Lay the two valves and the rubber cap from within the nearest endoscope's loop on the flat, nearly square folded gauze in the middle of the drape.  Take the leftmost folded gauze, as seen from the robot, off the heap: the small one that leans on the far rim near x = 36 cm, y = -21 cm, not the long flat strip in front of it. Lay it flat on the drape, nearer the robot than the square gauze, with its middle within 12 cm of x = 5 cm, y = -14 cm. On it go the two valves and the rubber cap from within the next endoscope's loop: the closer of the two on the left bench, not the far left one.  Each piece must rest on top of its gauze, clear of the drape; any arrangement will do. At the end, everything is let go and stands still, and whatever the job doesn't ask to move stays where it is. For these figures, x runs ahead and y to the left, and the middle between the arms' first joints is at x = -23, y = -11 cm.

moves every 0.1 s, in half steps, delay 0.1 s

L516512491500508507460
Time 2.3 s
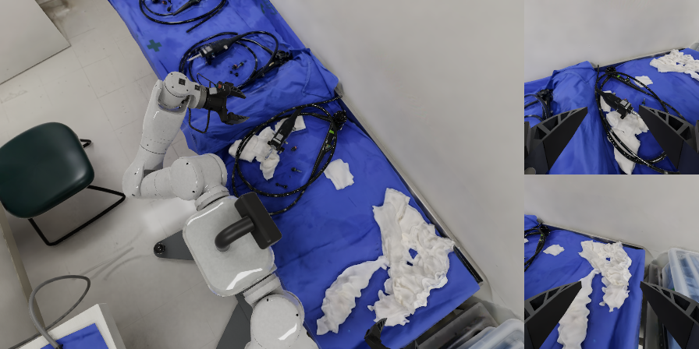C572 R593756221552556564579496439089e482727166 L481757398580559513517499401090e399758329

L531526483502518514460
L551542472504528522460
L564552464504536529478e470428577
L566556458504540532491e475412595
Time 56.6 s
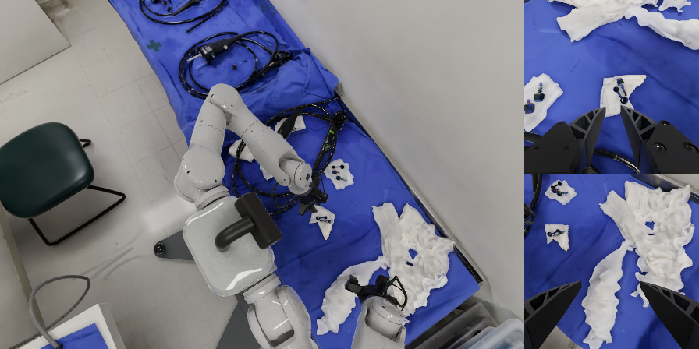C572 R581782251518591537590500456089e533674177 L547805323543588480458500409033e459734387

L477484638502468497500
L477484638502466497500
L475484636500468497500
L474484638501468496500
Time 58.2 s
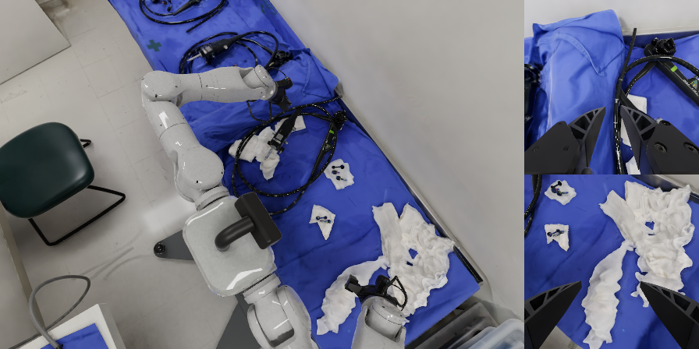C572 R581782251518591537590501456089e533674177 L519795430548584526548500412033e419713383

L427498615501468498500
L423500610501468498500
L407506601503466500500
L397510587501466498500
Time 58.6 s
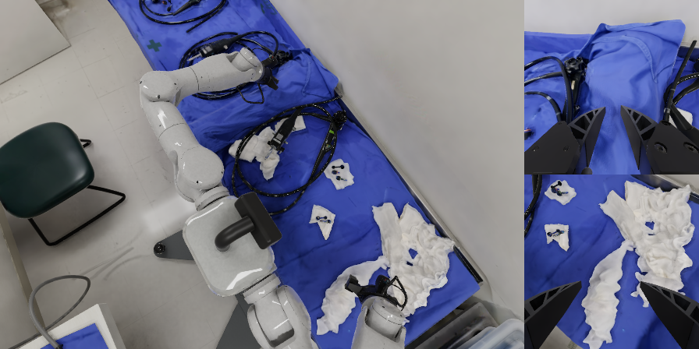C572 R581782251518591537590501456089e533674177 L504794453542583538566500425033e417713382

L382518571501466498500
L376520562503468500500
L368524549502468501500e484466489
L366524541502468501500e488462489
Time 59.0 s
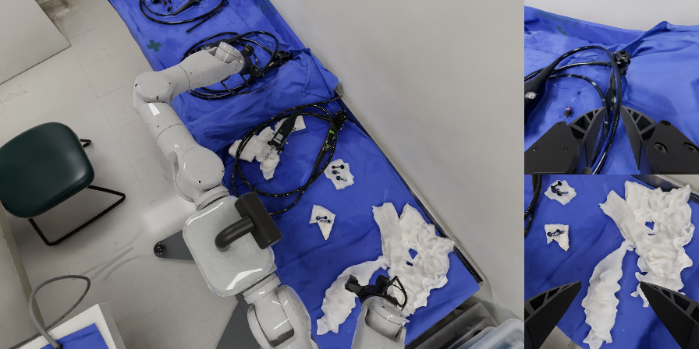C572 R581782251518591537590501456089e533674177 L483796468535581548582499442033e414711380

L364554537499468504500e500482500
L373576535497472508500
L439576528498486503500
L481572523
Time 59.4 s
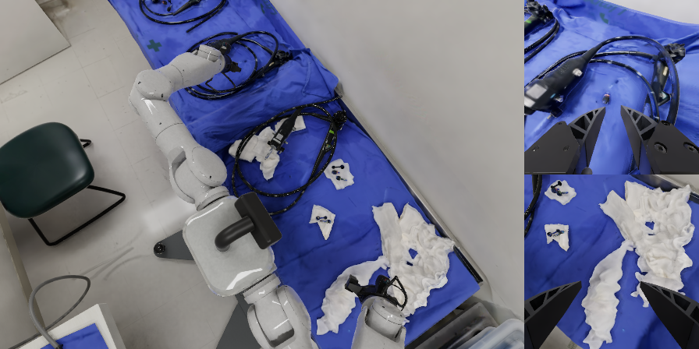C572 R581782251518591537590501456089e533674177 L460805477524580555592500460033e414709380

L503544510
L500518500
hold
hold
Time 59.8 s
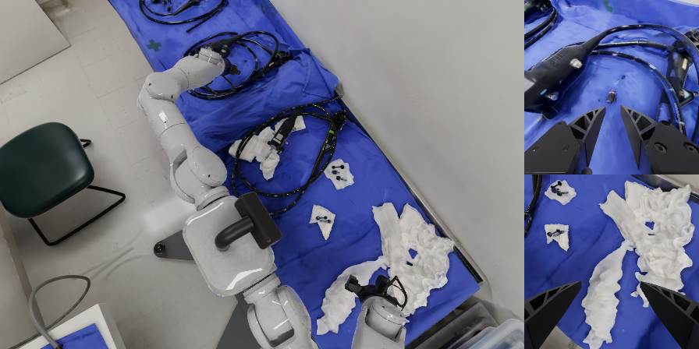C572 R581782251518591537590501456089e533674177 L459812479523581554592500461033e418715383

hold
L504516515
L511528530
L517534529
L518532527
L513524519
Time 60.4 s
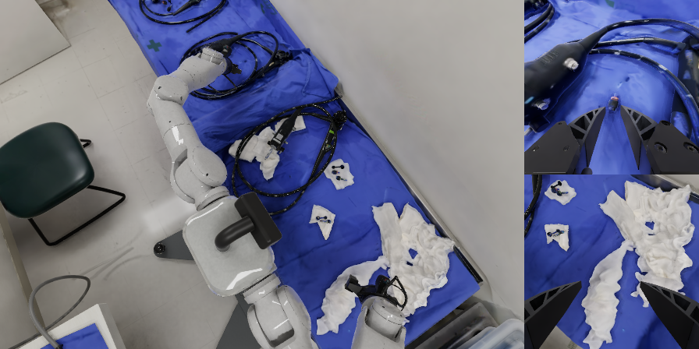C572 R581782251518591537590501456089e533674177 L460818484523581554592501460033e423721384

L511516512
L505506506501500498466
L503502502501500498466
L502500501500500500481
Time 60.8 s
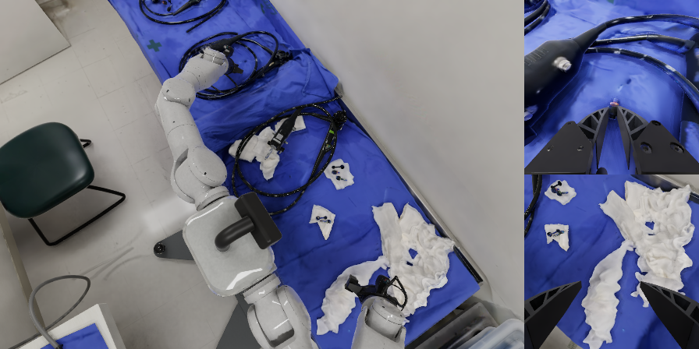C572 R581782251518591537590501456089e533674177 L462821486523581555592500460018e427726385

L500500500500500500485
L500500500500500500485
L501500498500500500485
hold
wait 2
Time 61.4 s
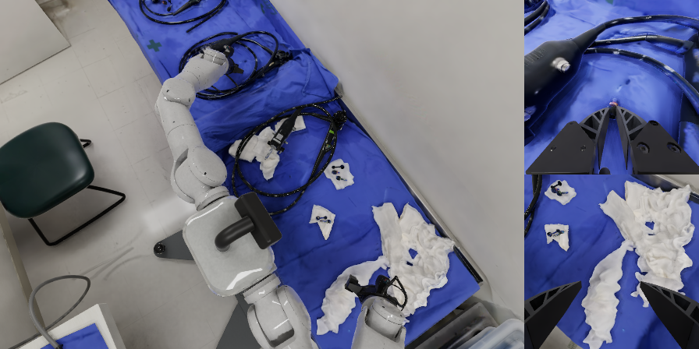C572 R581782251518591537590501456089e533674177 L462821486523580555592500460016e426725385

hold
L500472497
L502442494
L516402491
L530380485
L563396473502516497490
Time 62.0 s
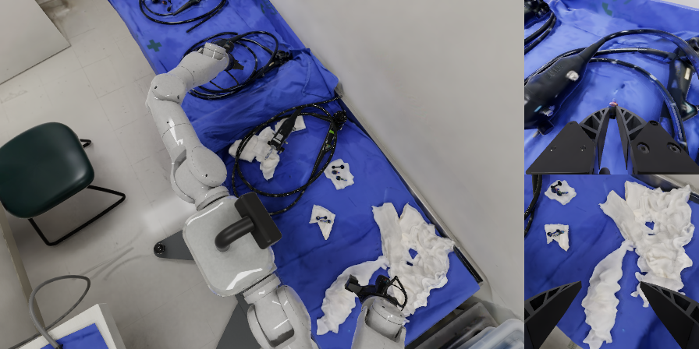C572 R581782251518591537590501456089e533674177 L463808484522581554592501461016e421718384

L585422462502532497490
L606458450500538497490
L617478448501540498490
L622492434501542498490
